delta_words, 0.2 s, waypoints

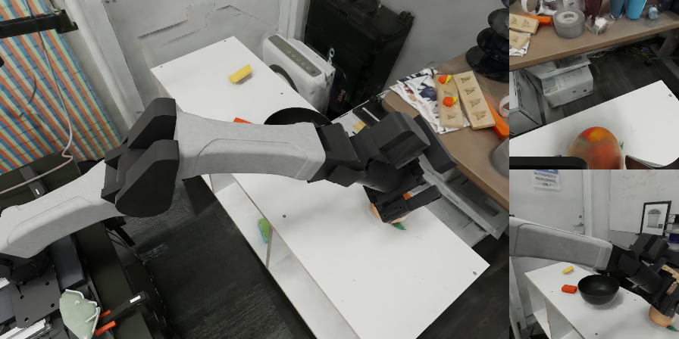R 268 531 290, 77 62 15, 20 -1 -98, 74. Camera 897, 0 83 56, 100 0 0

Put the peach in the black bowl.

R right 2 down 8 tipleft 1 open 1
